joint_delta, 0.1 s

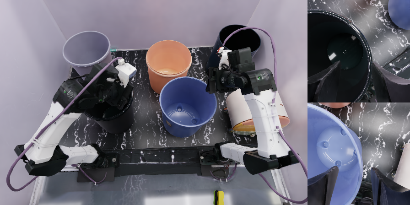R joints 12 69 92 -76 -5 5, 239 -240 305, 58 17 -80, 17 -98 -9, 52. L joints -45 71 99 -78 -8 -2, 190 146 336, 57 -38 -73, -62 -78 -8, 49. Camera -160 20 937, 47 0 -88, -2 -100 -1

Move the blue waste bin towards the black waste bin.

R496514521466497479499 L500500500500500500499
